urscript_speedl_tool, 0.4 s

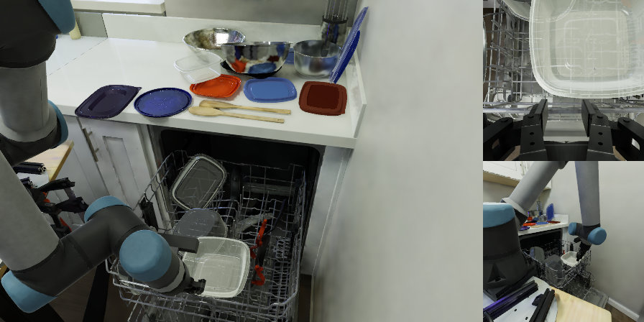R -144 719 375, 7 95 29, 98 -2 -19, 36. Camera 521, 0 65 76, 100 1 0

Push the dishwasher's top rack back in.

speedl(in_tool([-0.026, 0.007, -0.019, 0.00, 0.09, 0.02]), a=5)
rq_move(147)
